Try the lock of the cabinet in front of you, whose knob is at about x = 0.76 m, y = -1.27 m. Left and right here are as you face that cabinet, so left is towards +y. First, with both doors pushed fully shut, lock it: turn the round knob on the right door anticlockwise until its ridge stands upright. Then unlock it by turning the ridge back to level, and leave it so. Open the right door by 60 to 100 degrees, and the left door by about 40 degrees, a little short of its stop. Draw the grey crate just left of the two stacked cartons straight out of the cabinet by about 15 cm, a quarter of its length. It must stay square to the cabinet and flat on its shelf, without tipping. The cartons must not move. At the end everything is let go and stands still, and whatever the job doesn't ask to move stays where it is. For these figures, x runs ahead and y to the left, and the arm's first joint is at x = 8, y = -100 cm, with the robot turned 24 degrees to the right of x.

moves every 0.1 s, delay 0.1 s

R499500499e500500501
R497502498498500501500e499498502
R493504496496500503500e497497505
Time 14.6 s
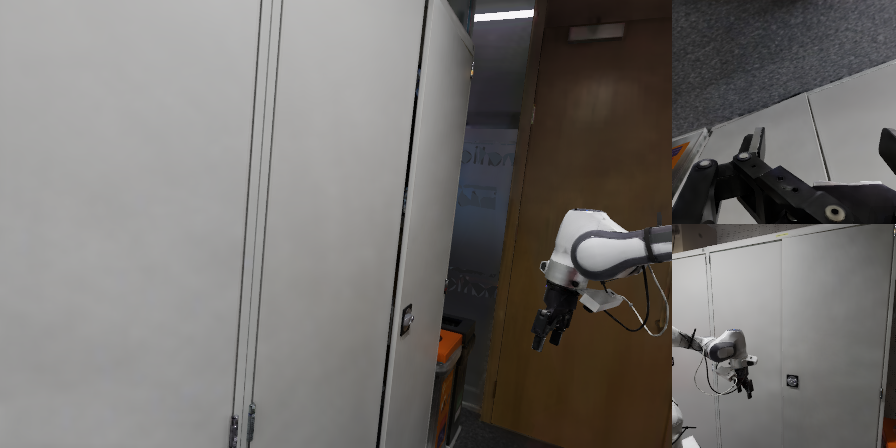C506 R634592494492599510421500438087e707508389

R488506493493500505500e495494508
R483507490490500507500e492492511
R478508488487499509500e490490515
R474508487485499512500e487488519
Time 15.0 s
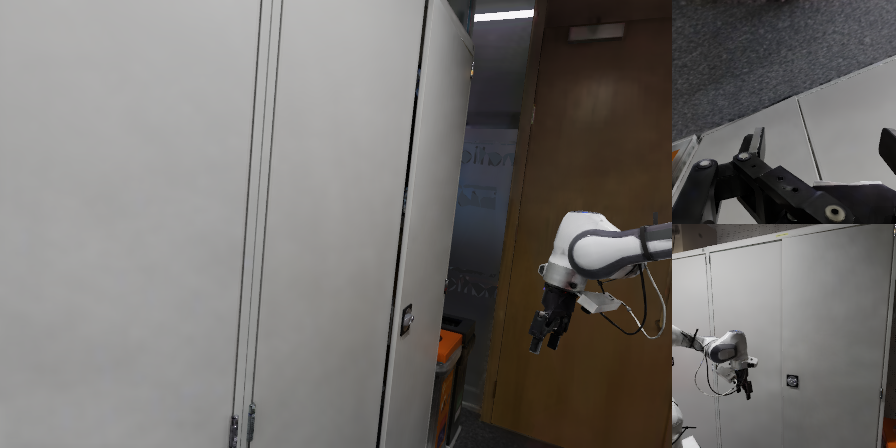C506 R630595491487599503421491440087e705507391

R470507487483499514500e485486523
R466505488482500515500e482485526
R462502489481500517500e479484530
R458500491480501518500e477483533
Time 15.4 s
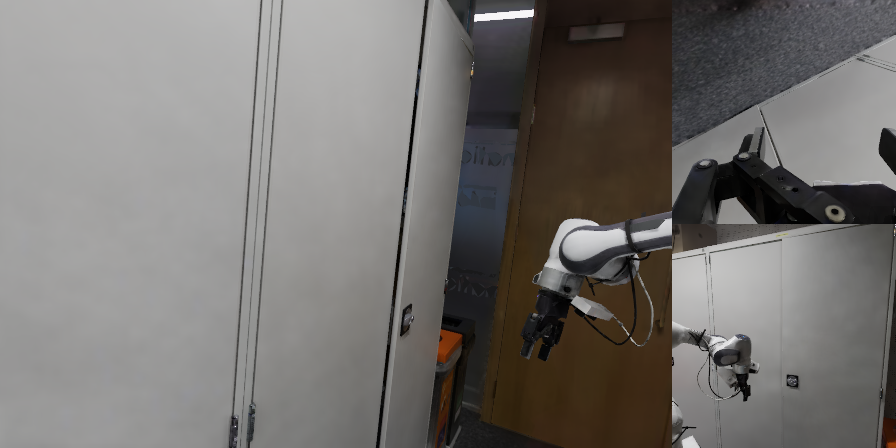C506 R621598485472595487423470443087e702504396

R456498494480502520500e475484536
R453495498480503522500e474484539
R452493503480504523500e472485541
R450491509481506525500e471487543
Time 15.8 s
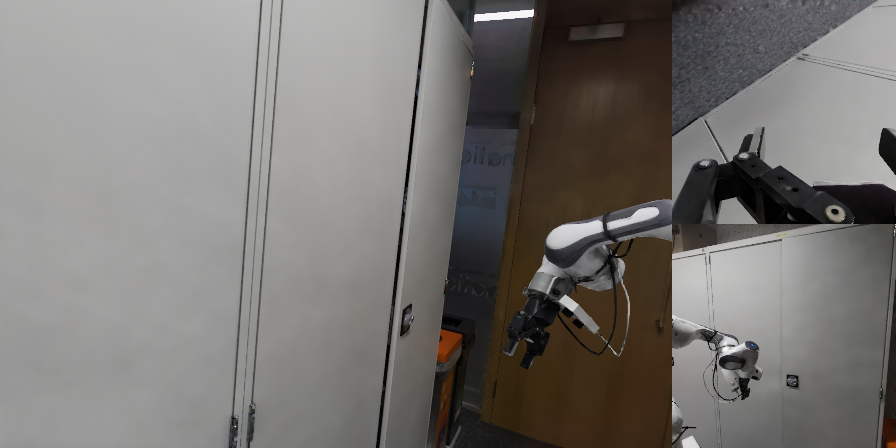C506 R608598482452583471430444455087e696500405

R450489516483508526500e470488544
R450488523484510527500e469491546
R452487531486511527500e469493546
R454487538488513527500e469495548
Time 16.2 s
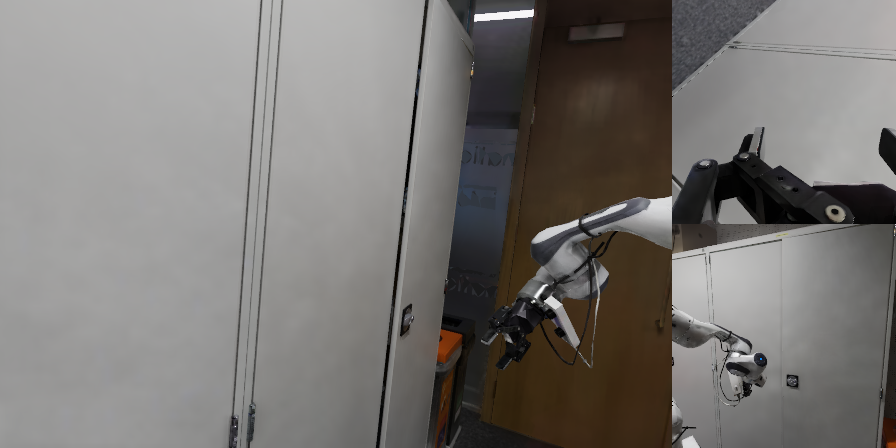C506 R594595485430562465444421473087e689497415

R457488546490515526500e469497548
R461489553491518525500e470500548
R466492559493519524500e471502548
R472494565495521523500e471505547
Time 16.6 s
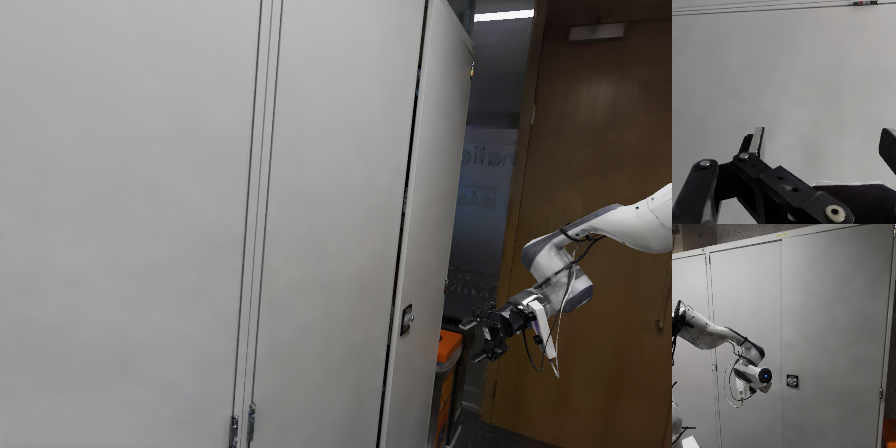C506 R582592498411539475462408490087e681497427

R478498569497522522500e472507546
R484501571498523520500e473509545
R490505573500524518500e474510543
R496508573501524516500e476512541
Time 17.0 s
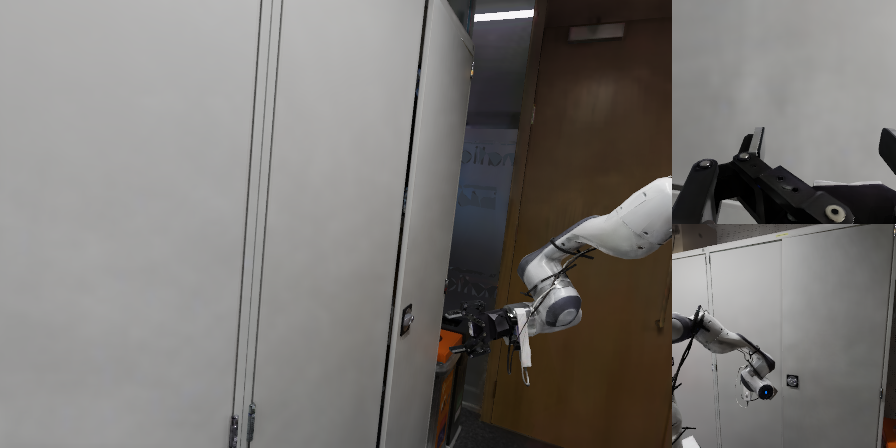C506 R577592514403522494478402500087e675498437

R501510571502524513500e478513539
R506513569503523511500e479513536
R510514565503522509500e481514533
R513514560503521508500e482514530
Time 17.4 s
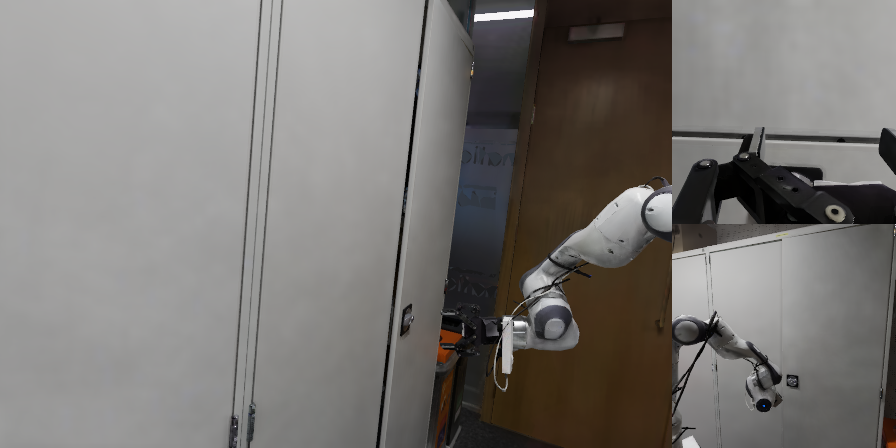C506 R578596534402510519491400504087e669501447

R514514554504520506500e484513527
R514513548504518505500e486512524
R512512541504516504500e488511520
R511509534503513503500e490510517
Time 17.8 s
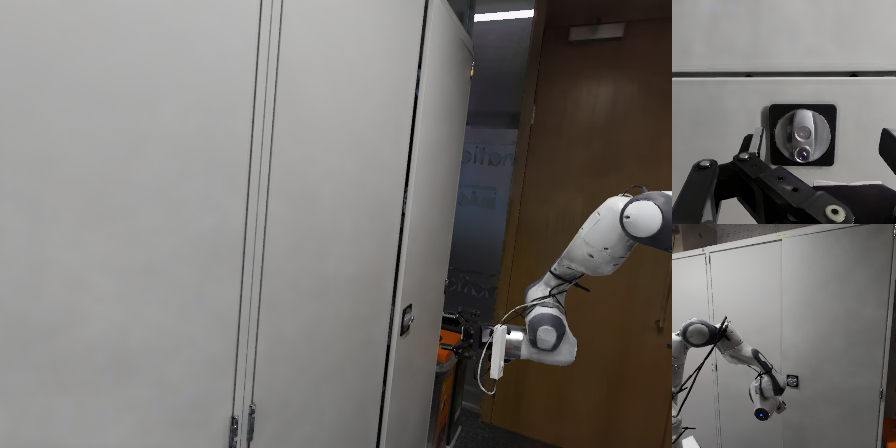C506 R583601548408504538497400503087e665504454

R510507528503510502500e492508513
R507503521503507502500e494506510
R504499515503504502500e496504506
R501497510503503502500
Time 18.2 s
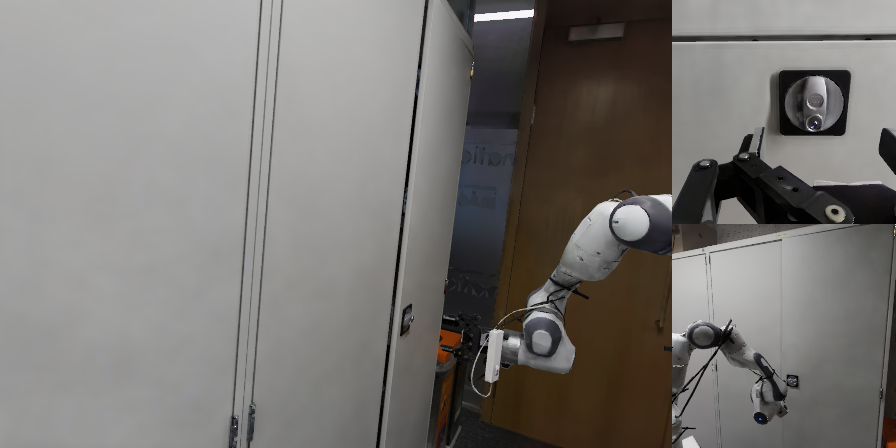C506 R586605555412503546498400502087e663506457

R500496507502502501500
R499495506
R499495505
R499496504
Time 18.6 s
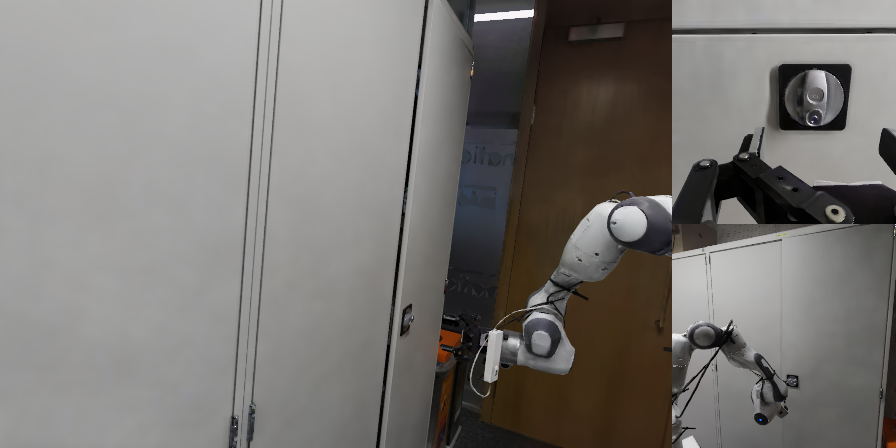C506 R586604556412502548499400501087e663507458

R499498502
hold
hold
hold
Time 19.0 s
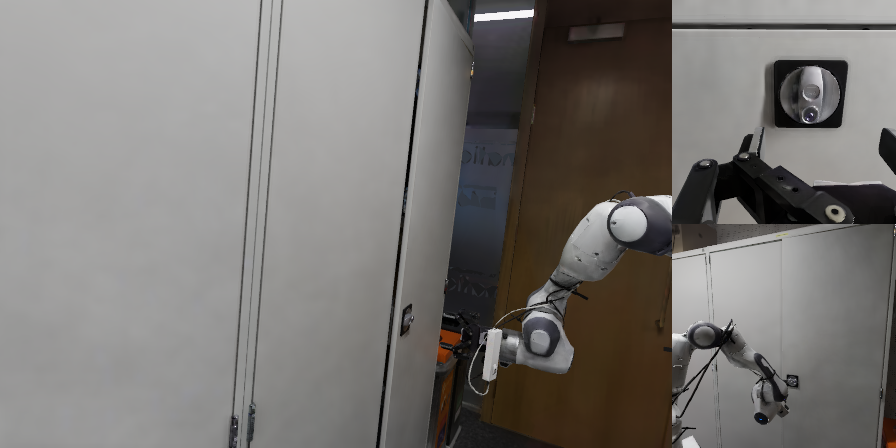C506 R586604557413501548499400501087e663507458

hold
hold
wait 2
R495499503500500500460
R491499506500500500460
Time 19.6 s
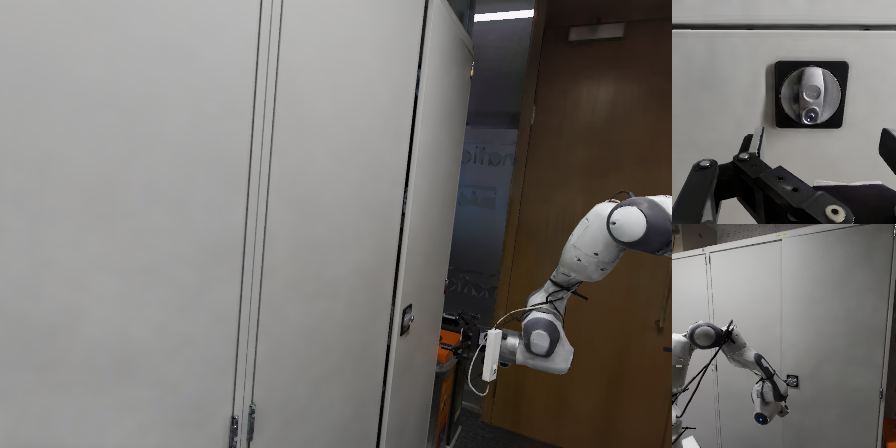C506 R586604557413501548499400501086e663507458

R483499510500500500460
R476500514500501500469
R471502517499501499478
R468503518499501499486
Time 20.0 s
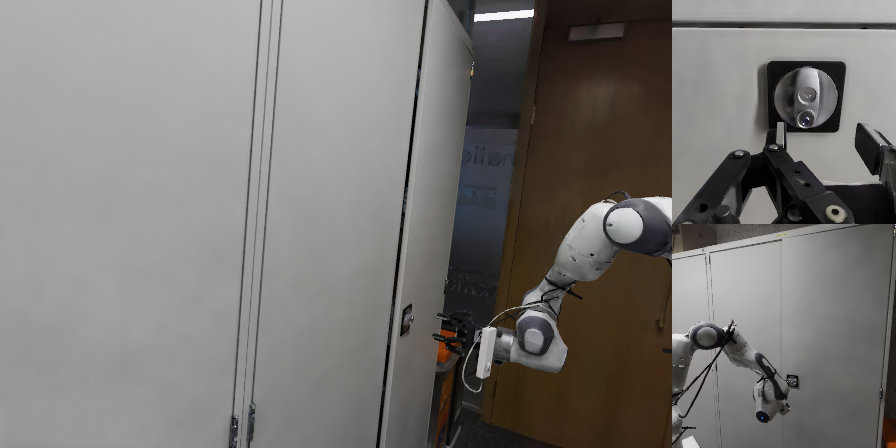C506 R581602560413499549501400499048e660508459

R471504517499501498495
R475504516
R480505514
R483504512
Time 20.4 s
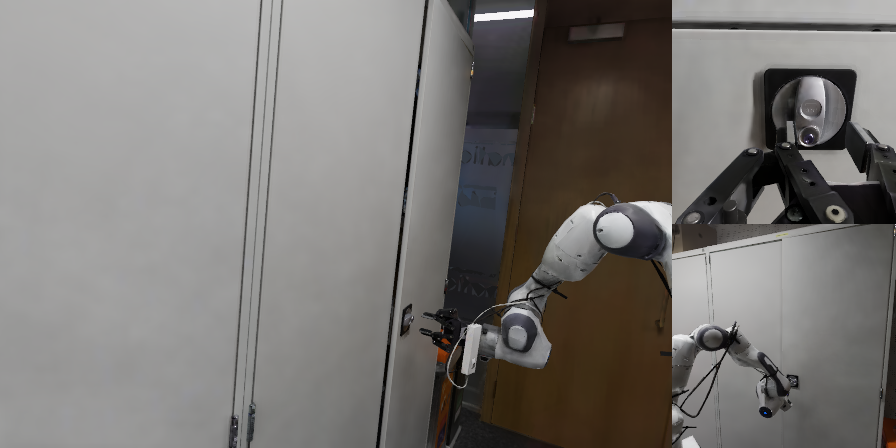C506 R573602563413499549501400499043e657510461

R485504511
R485503510
R485503510
R484503510
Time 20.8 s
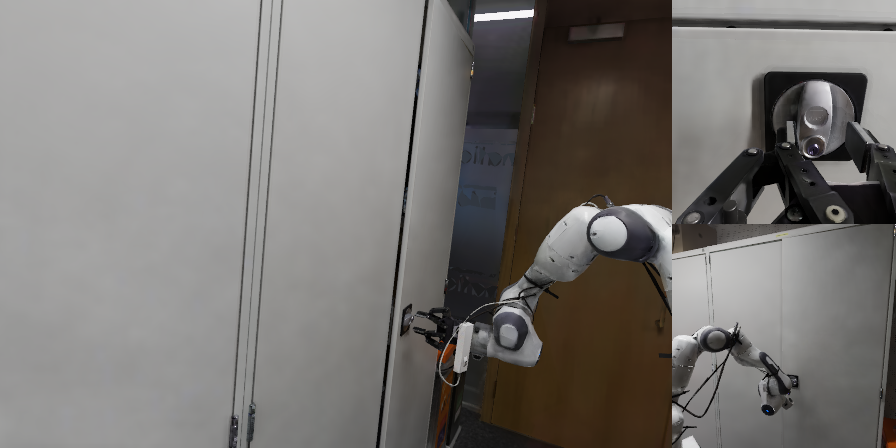C506 R569602566413499549500400498043e654512463

R484503510
R485503510
R489503508497501499500
R490503508497501499500
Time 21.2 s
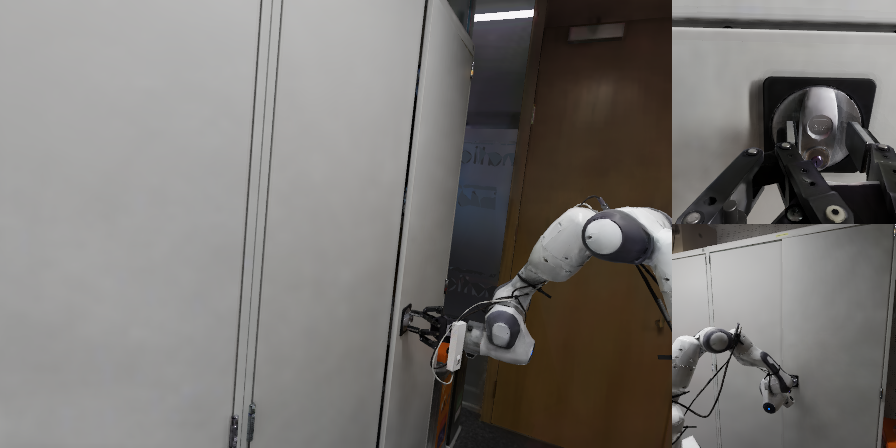C506 R565603568413499549500400498043e652514464

R490503507497501499500
R490502507497501499500
R493502506497501500460
R495502504497500500460
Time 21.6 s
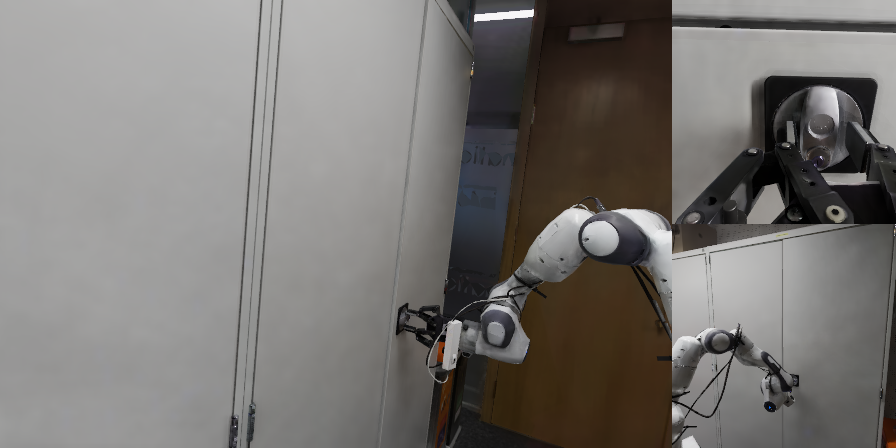C506 R562603569413499550500400498040e651515465

R497502503497500500460
R498501502497500500468
R499501502497500500472
R499501502497500500472
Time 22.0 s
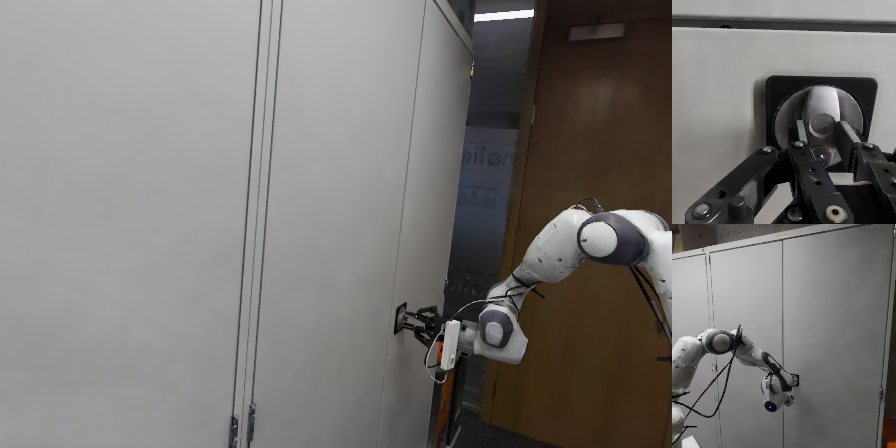C506 R562603570413499549500400498028e651515465

R499501502497500499472
R499501502
hold
R502501501
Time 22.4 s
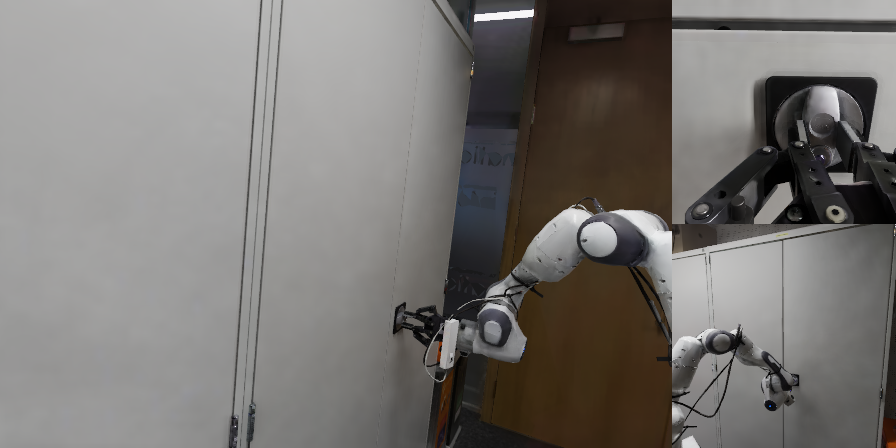C506 R561603570413500550500400499028e651515465

hold
R499501502
R496501504
R496501504
R496501504
R496501504509500494490
R496501504518500489490
R496501504533500480490
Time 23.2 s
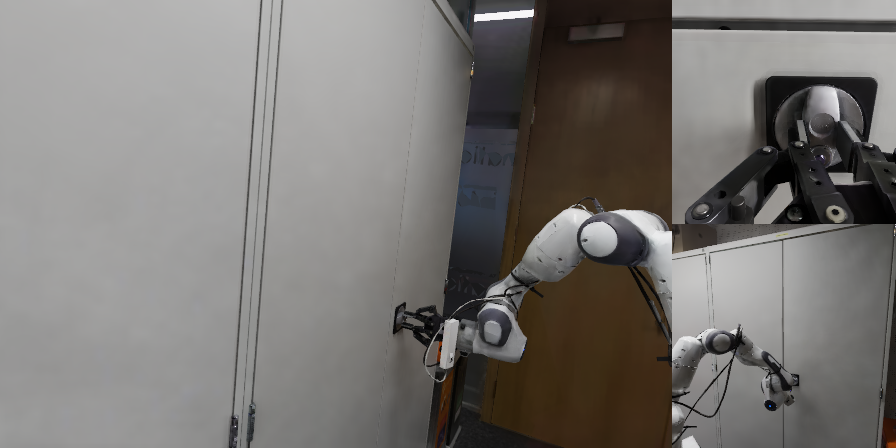C506 R561603570413500550498400497028e651515465

R496501504543500474490
R496501504552500469490
R496501504557500467490
R496501503561500465490e492503498
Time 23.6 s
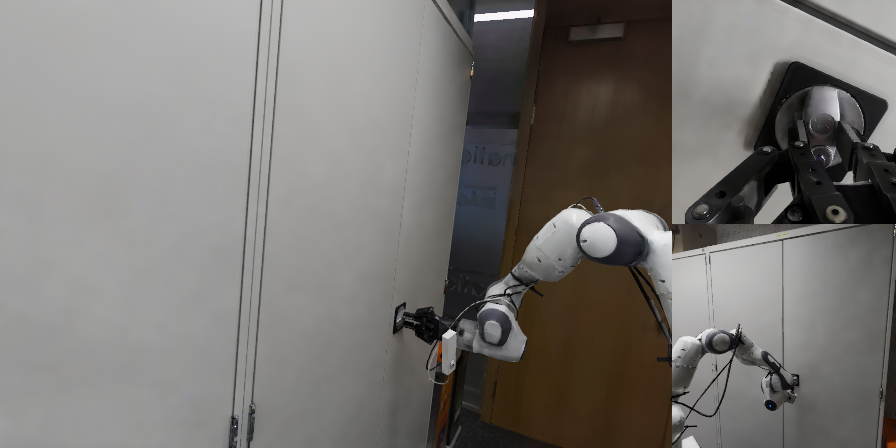C506 R561603570413501550476411461028e650515464

R496500503562500465490e491504499
R496500503561500466490
R496500503559500467490
R496500503552500471490
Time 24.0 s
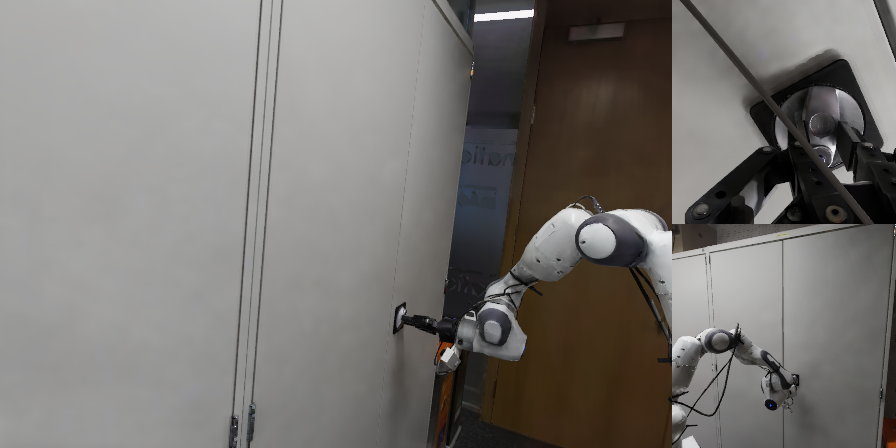C506 R561603570413502550454458422028e649515463

R496500503546499475490
R496500503532499484490
R496500503521499491490
R496500502513500495490
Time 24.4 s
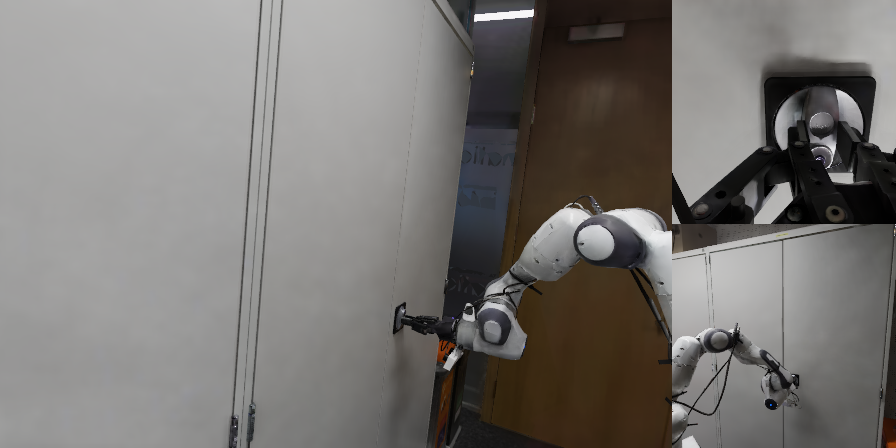C506 R561603570414502550450502414028e647515462

R496500502509500497490
R496500502507500498490
R496500502507500499490
R496500502506500499490
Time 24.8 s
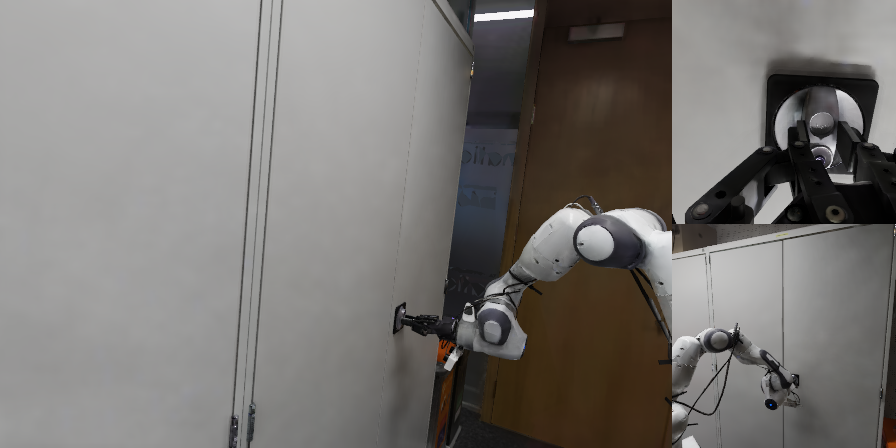C506 R561603570414502550450505414028e647515462

R496500502506500499490
R496500502506500499490
R496500502506500499490
R496500502506500499490
R496500502506500499490
R496500502506500499490
R496500502496500505490
R496500502486500511490
R496500502473500519490
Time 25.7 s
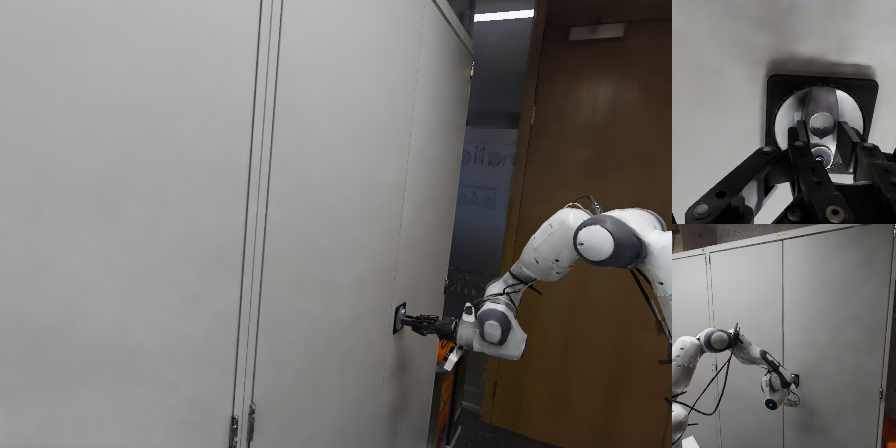C506 R561603570414502550450503414028e647515462

R496500502463500524490
R496500503455500529490
R496500503449501532490
R496500503446501533490
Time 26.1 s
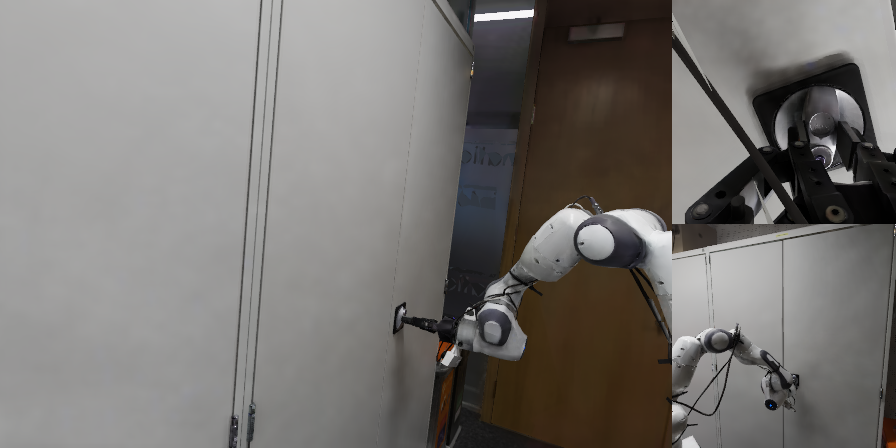C506 R561603570413501550456451425028e648515463

R496500503444500534490
R496500503446500532490
R496500503448500530490
R496500503454500526490
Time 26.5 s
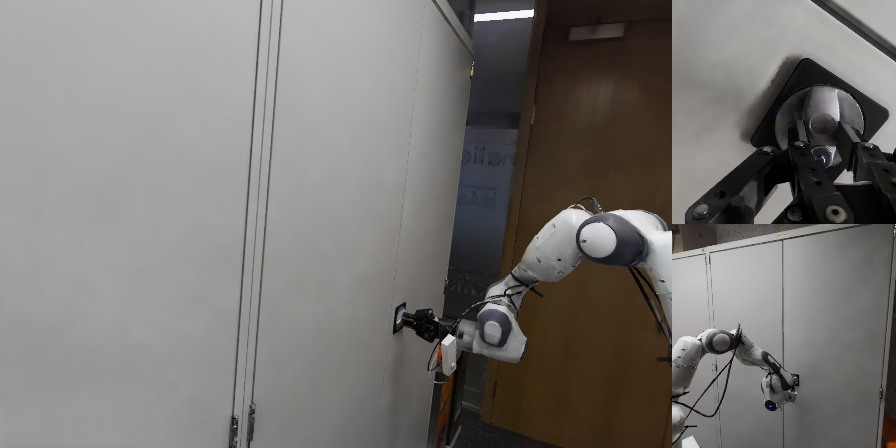C506 R561603570413500550477411460028e650515465

R496501504460500523490
R496501504474500514490
R497501504486500507490
R502501501494498503490
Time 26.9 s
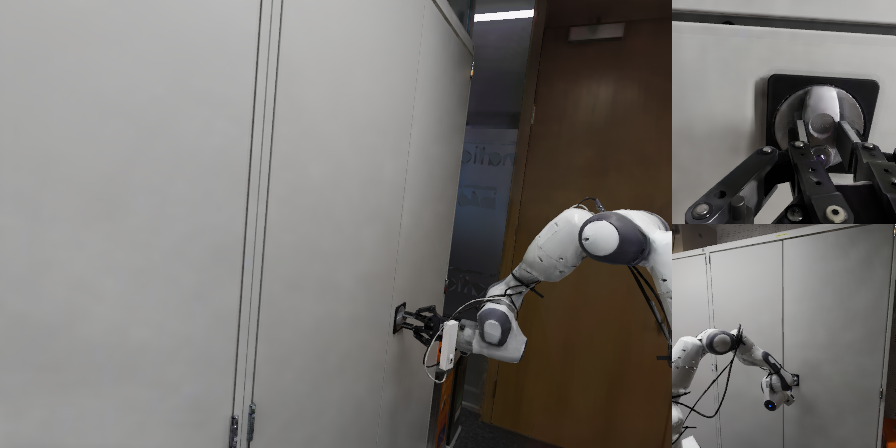C506 R561603570414500550498400497028e652515466

R507501498498497501490
R517501493499495500490
R527501488500493499490
R540501482500491499490
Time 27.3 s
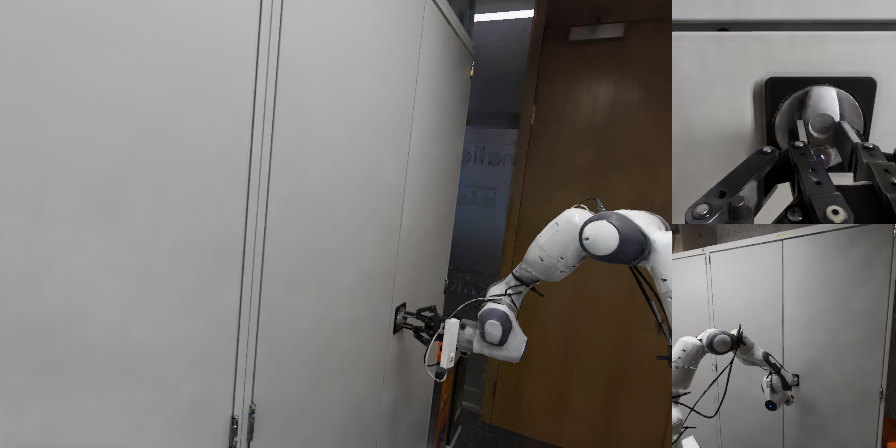C506 R562603570412500547500400501028e653515466

R551501476501490499490
R550501477501492499490
R555501477501493499490
R557501478500493499490
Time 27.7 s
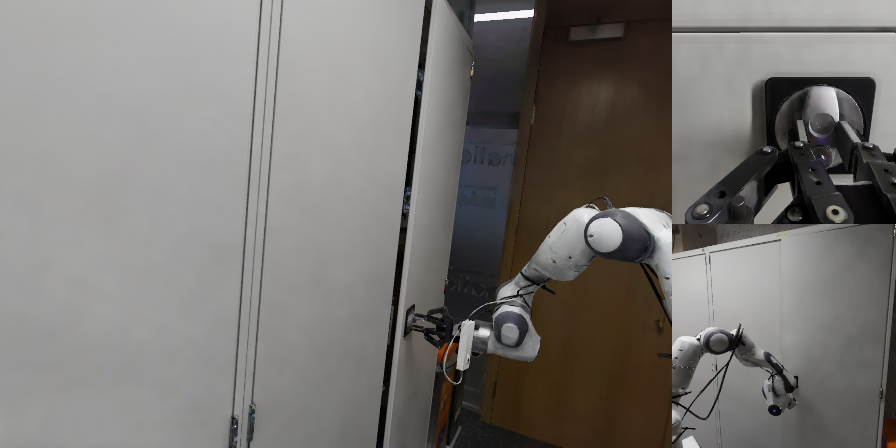C506 R571603565408500538500400501028e658513466

R559501478500492499490
R562501479500492500490
R564501480500491500490
R562501482500492500490
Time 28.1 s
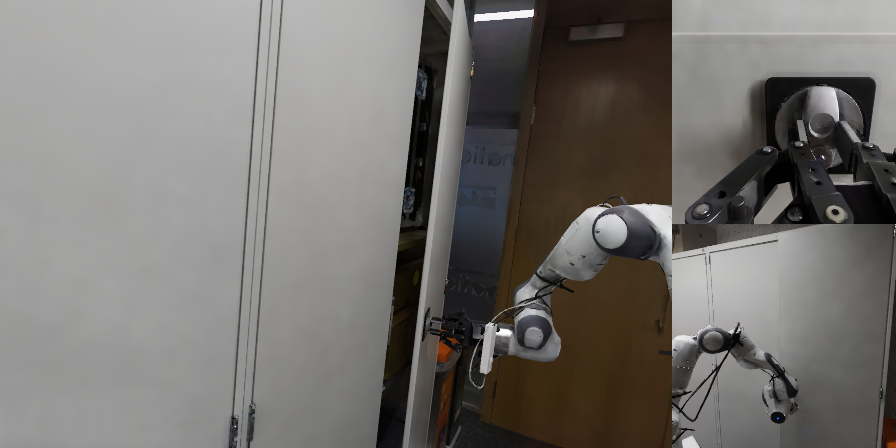C506 R582603560405500530500400501028e662511466

R562501485500492500490
R562501487500492500490
R560501488500492500490
R560500490500492500490
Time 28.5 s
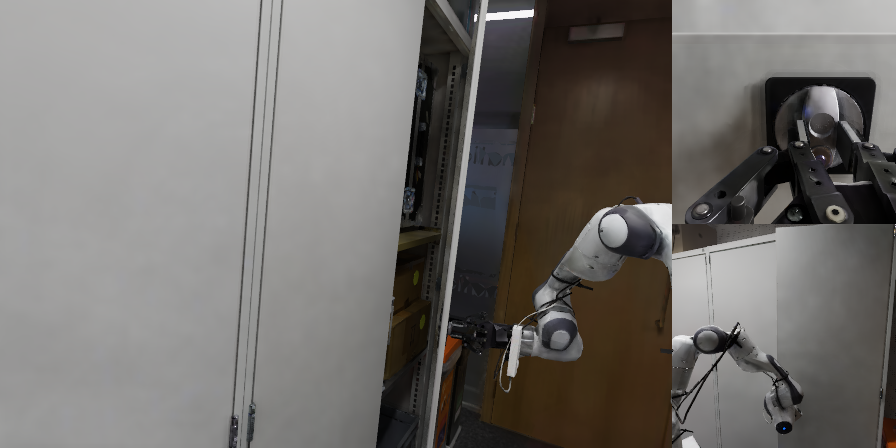C506 R599603555402501518499400500028e668511467

R560500492500492500490
R557500494500492500490
R556500496500491501490
R554500497500490501490
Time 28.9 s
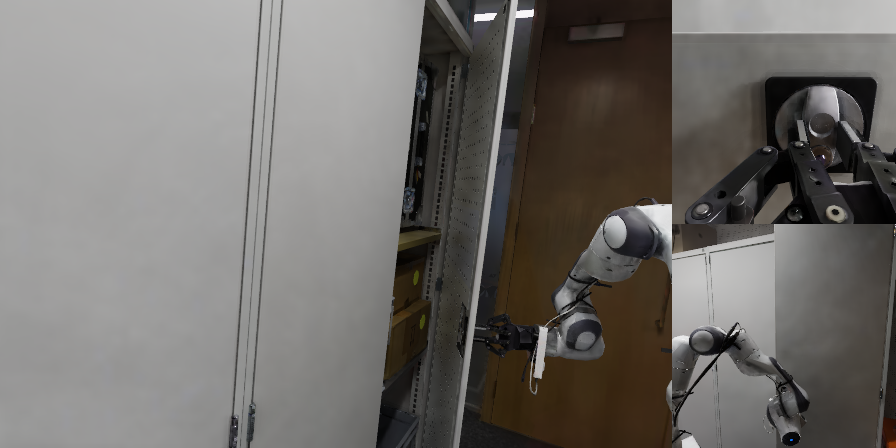C506 R613603553401501512499400501028e673511469

R552500498500490501490
R552500500500489501490
R552500502500489501490
R551500502500489501490
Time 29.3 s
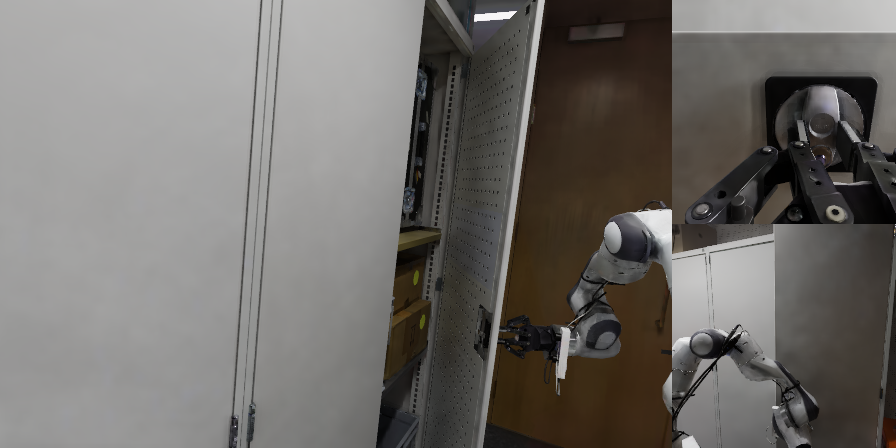C506 R628603552400502502498400500028e677514473

R552500504500489501490
R553500506500488501490
R551500506500488501490
R551500508500488501490
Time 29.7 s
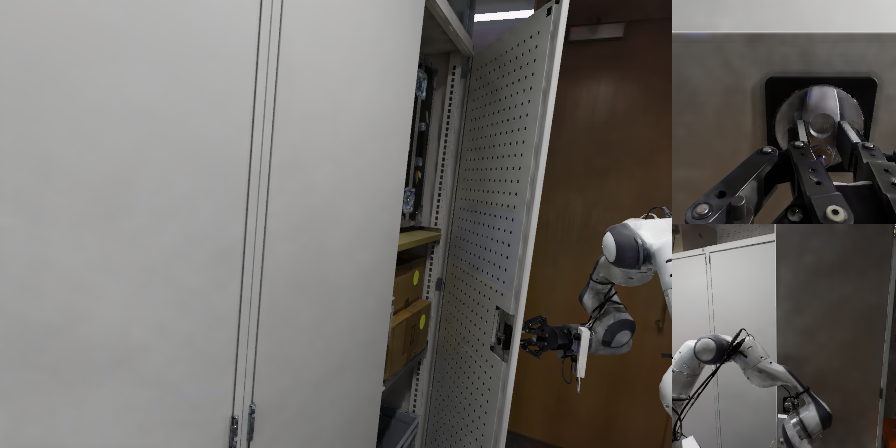C506 R644604553400502491498400500028e682520480

R547500509500489501490
R541500508500490501490
R529500507500493501490
R523500506500494501490
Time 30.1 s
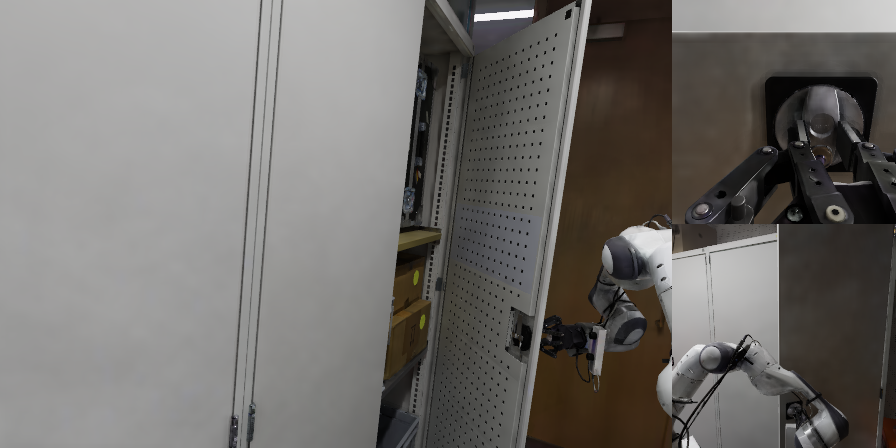C506 R655604555401502483498400500028e686526485

R519500506500494501490
R518500505500494501490
R516500505500495501490
R514500505500495501490
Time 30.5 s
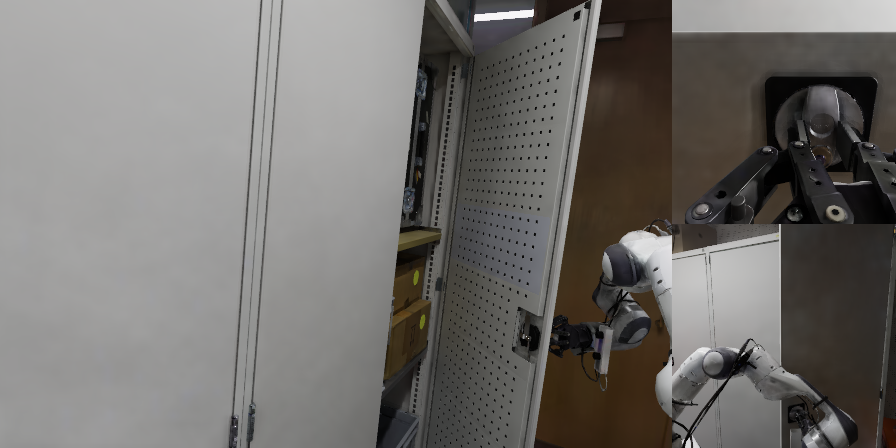C506 R660604556402501479499400500028e689530488

R512500504500496501490
R511500504500496501490
R511500504500496501490
R510500504500496501490
